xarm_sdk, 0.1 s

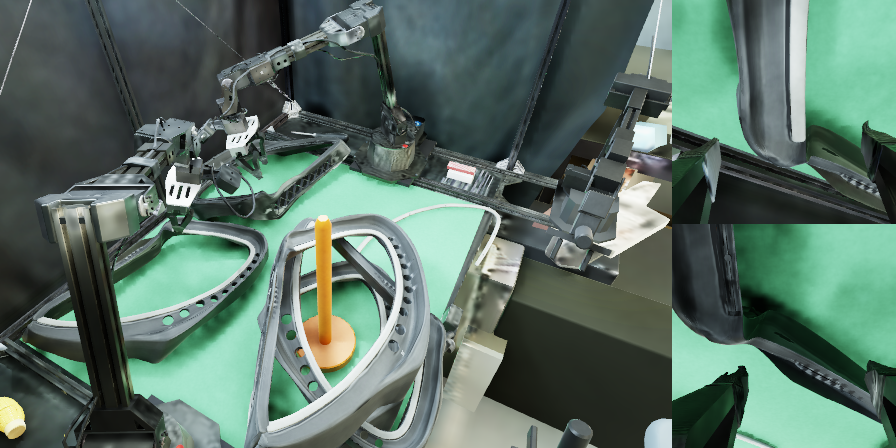R 217 -145 123, -21 -1 -98, 40 -91 -7, 59. L 277 74 111, 20 7 -98, -54 84 -5, 74. Camera -335 523 723, 34 -65 -68, -89 -47 1
right.set_servo_cartesian([217.5, -144.6, 123.2, -175.7, 11.4, 24.7])
right.set_gripper_position(664)
left.set_servo_cartesian([277.1, 73.8, 111.1, -177.2, 11.6, -146.7])
left.set_gripper_position(837)

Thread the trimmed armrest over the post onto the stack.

right.set_servo_cartesian([219.3, -153.8, 125.1, -176.2, 11.7, 24.1])
right.set_gripper_position(670)
left.set_servo_cartesian([280.2, 64.4, 110.0, -176.6, 12.0, -147.5])
left.set_gripper_position(850)
